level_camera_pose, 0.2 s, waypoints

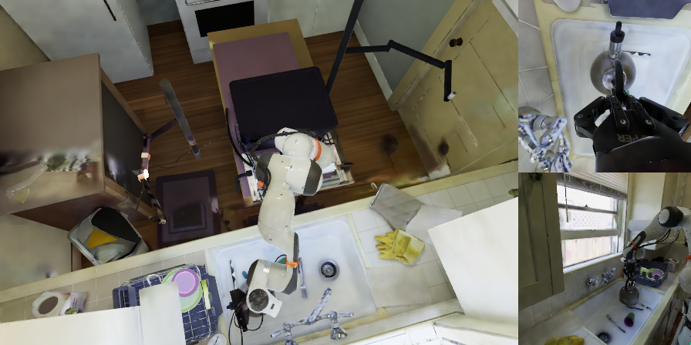R -2 1430 -30, 0 100 0, -28 0 96, 19. Camera 1552, 0 93 36, 100 0 0
R499857243500600500472500596019

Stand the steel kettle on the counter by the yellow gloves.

R499858243500600500472500596000
